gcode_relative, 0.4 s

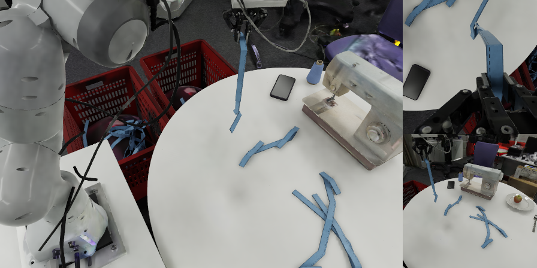R 631 179 370, -1 0 -100, -91 41 1, 20. Camera 144 -432 843, 31 55 -77, 87 -49 0

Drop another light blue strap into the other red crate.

G91 G1 X0.0 Y0.0 Z0.0 A0.0 B0.0 C0.0 S0.2
